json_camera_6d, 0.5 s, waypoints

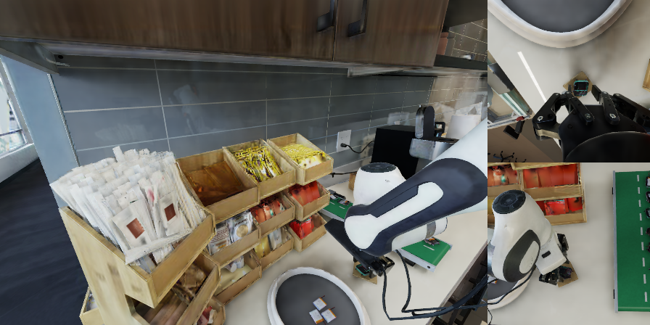R 367 317 592, 17 89 41, -30 -36 89, 54. Camera 528, -4 -95 -32
{"arm": {"position": [0.367, 0.317, 0.592], "rotation": [-0.940, 0.271, -0.207, -0.297, -0.355, 0.886], "gripper": 0.054}}

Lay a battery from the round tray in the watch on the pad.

{"arm": {"position": [0.301, 0.286, 0.534], "rotation": [-0.940, 0.237, -0.244, -0.314, -0.329, 0.890], "gripper": 0.039}}
